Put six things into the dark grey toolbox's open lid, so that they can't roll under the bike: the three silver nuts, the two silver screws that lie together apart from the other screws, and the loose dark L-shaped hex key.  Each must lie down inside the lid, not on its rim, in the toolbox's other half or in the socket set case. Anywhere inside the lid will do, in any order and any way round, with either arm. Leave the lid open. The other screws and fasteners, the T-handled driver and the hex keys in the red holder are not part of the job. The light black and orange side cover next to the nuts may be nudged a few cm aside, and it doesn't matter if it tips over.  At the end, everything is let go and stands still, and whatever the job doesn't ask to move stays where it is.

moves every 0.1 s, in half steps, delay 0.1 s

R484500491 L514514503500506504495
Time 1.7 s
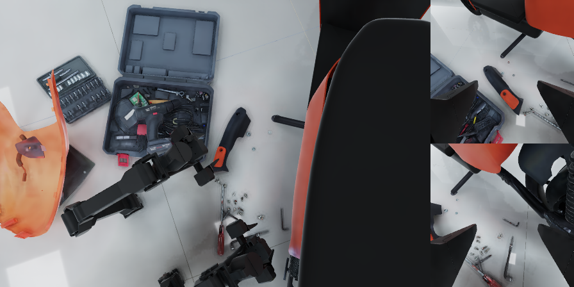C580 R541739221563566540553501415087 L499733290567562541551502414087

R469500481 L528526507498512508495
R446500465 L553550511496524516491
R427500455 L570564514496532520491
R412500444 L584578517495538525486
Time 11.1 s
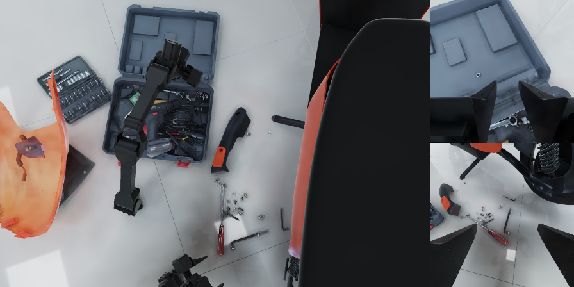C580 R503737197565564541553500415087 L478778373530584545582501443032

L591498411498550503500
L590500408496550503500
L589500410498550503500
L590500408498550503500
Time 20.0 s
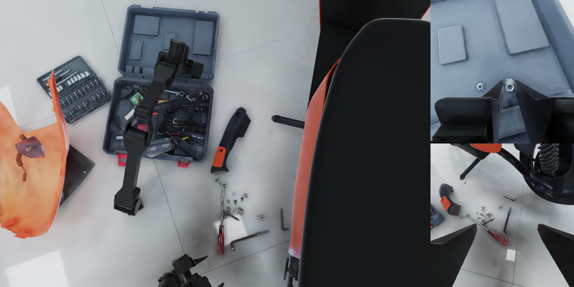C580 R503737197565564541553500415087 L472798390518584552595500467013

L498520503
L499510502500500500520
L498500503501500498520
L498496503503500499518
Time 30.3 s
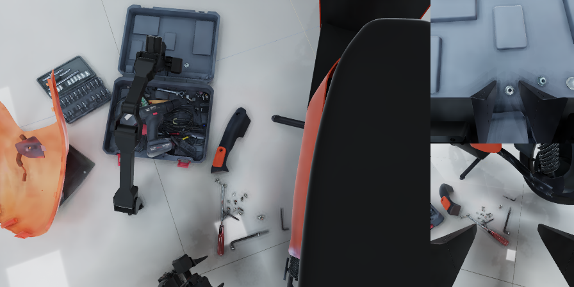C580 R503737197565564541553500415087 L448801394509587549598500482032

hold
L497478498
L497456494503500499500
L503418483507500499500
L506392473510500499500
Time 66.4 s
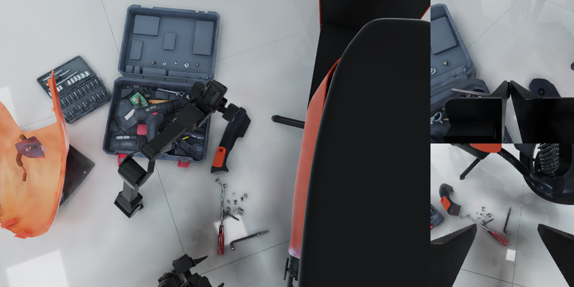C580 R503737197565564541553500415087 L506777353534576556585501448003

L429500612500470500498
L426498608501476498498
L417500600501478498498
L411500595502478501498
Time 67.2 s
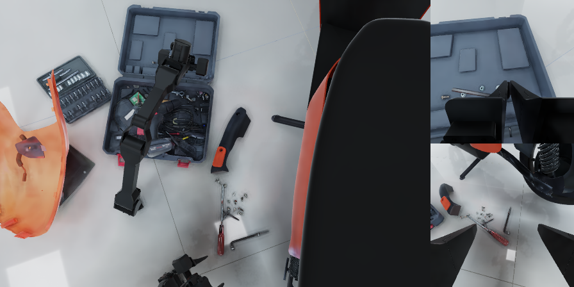C580 R503737197565564541553500415087 L470778391512575565598501482003

L416534565501480498498
L434558557500488500498
L468576537
L493584521
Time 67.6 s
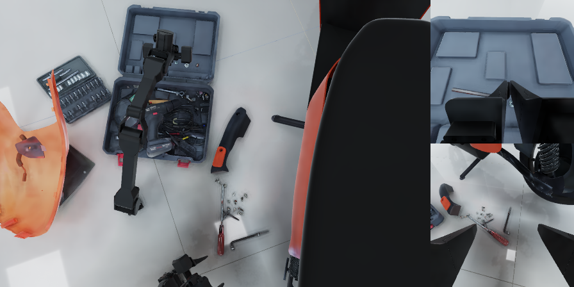C580 R503737197565564541553500415087 L456788402504575566600501493003

L503570511
L505554507
L502534505
L499526502
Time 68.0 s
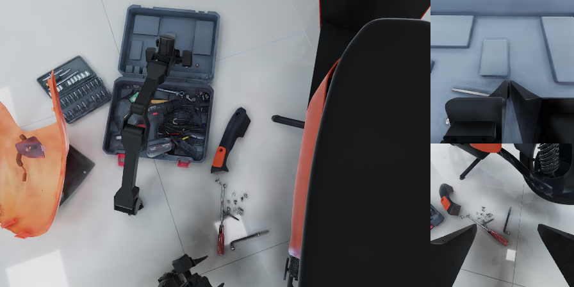C580 R503737197565564541553500415087 L457799403505575566600500492003

L498516499500500500530
L500506500500500500530
L503502499500500500524
hold
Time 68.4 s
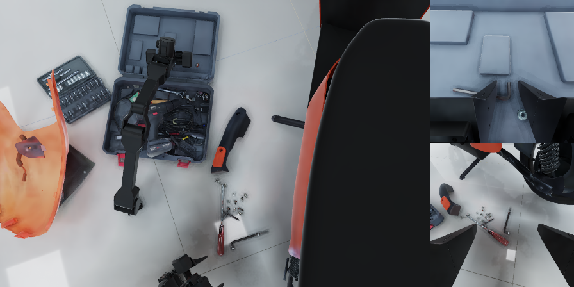C580 R503737197565564541553500415087 L457801403505575566600500492034

hold
hold
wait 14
L497484496
L496468491
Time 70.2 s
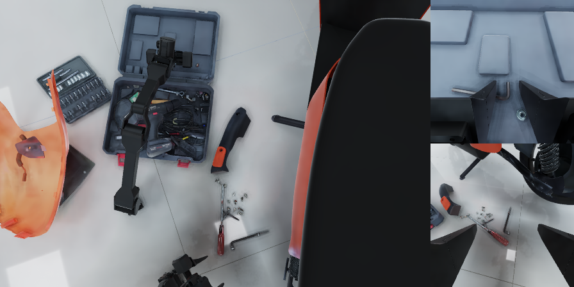C580 R503737197565564541553500415087 L457801403505575566600500492033

L496442482
L495420476
L493406464
L490402456
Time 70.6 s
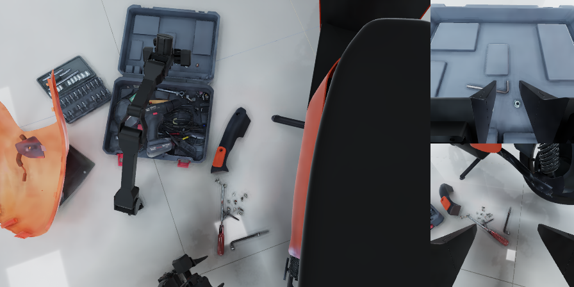C580 R503737197565564541553500415087 L456787398505575566600500492033

L491412449500500500511
L488424448502500501511
L489442453500500500509
L490454460
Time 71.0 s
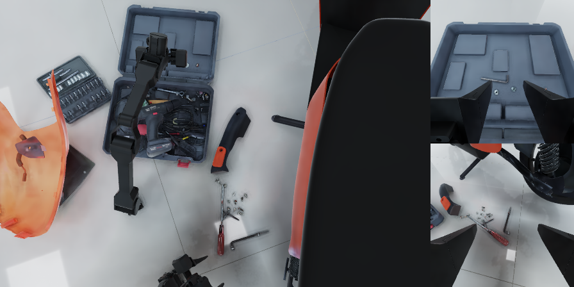C580 R503737197565564541553500415087 L454771389505575567600501492045

L493466471500500500505
L497476480
L499488490
L499496497
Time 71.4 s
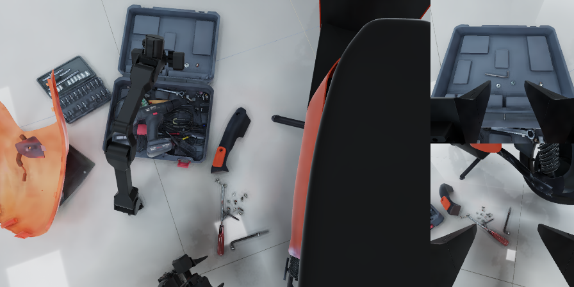C580 R503737197565564541553500415087 L453766385505575566600501492049

hold
hold
hold
hold
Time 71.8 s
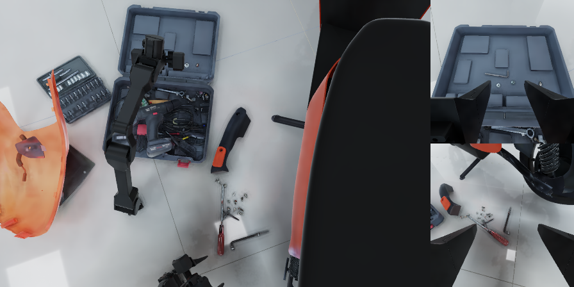C580 R503737197565564541553500415087 L453766385505575566600501492049

hold
hold
hold
hold
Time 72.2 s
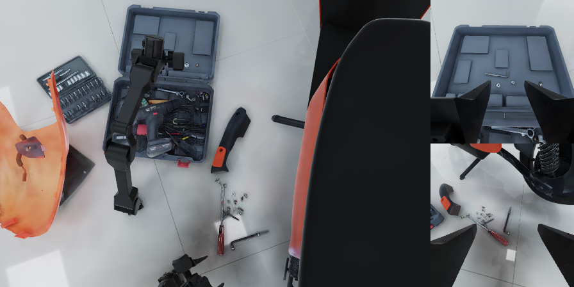C580 R503737197565564541553500415087 L453766385505575566600501492049

hold
hold
hold
hold
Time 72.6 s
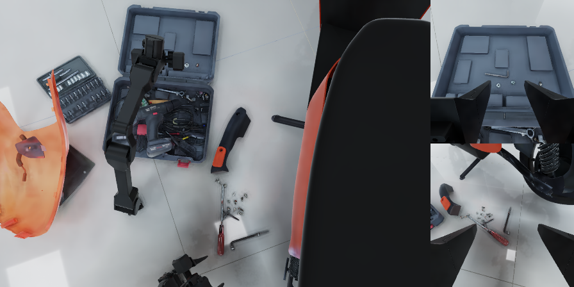C580 R503737197565564541553500415087 L453766385505575566600501492049

done
